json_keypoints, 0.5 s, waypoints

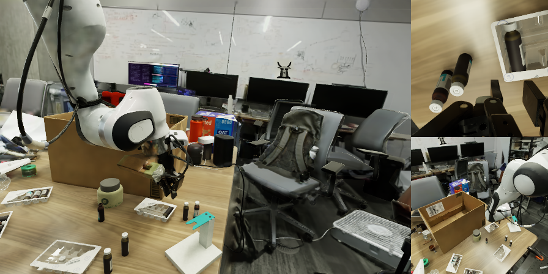R 584 -102 86, 22 -18 -96, 35 93 -10, 22. Camera 27 -302 449, 95 17 -27, 20 -97 9
{"arm": {"points": [557.3, -79.9, 201.4, 576.4, -121.4, 88.5, 590.9, -82.5, 84.4]}}

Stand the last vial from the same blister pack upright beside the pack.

{"arm": {"points": [519.9, -40.6, 152.4, 571.9, -106.0, 63.6, 574.6, -67.0, 46.7]}}
